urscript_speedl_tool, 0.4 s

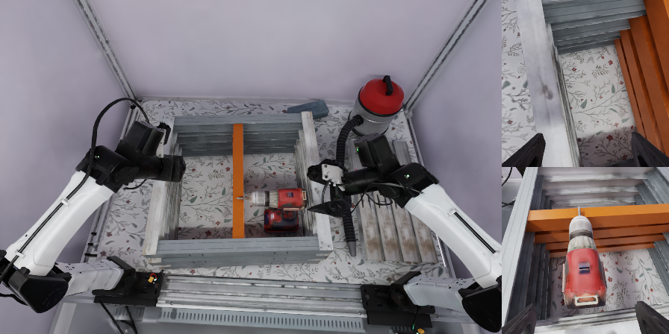R 154 694 315, -79 60 8, 6 -4 100, 94. L -231 698 394, 18 85 49, 98 -10 -18, 78. Camera 955, -1 87 49, 100 1 0

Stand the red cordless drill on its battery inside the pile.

speedl(in_tool([0.003, 0.002, 0.007, 0.01, -0.01, -0.03]), a=5) # right
rq_move(0) # right
speedl(in_tool([-0.001, -0.044, 0.012, 0.09, -0.03, -0.16]), a=5) # left
rq_move(56) # left
